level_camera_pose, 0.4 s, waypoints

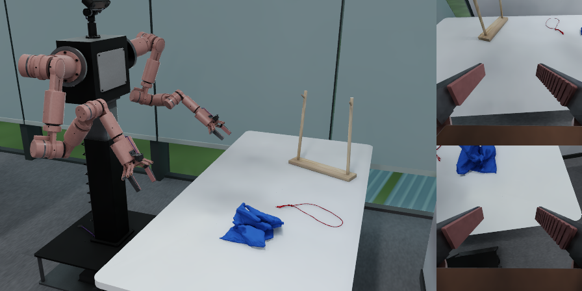R -255 664 1391, 50 83 -26, -49 2 -87, 81. L 44 701 2053, 74 58 -34, -42 0 -91, 81. Base. Camera 843, 0 34 94, 100 0 0
R436666598550583474451502413081 L511675763574558466458500409081 B500500500

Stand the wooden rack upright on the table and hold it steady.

B520502504
